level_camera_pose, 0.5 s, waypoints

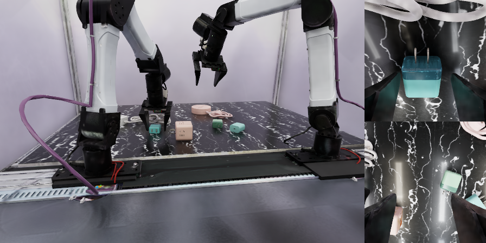R 93 97 838, -17 80 58, 98 9 16, 69. L -101 260 772, 2 97 25, 100 0 -6, 65. Camera 282, 0 30 95, 100 0 0
R523524459483580558598509516069 L475565443502597525600500494065

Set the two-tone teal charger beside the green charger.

R520532485471571564594508534070 L475566443502597525600500494065
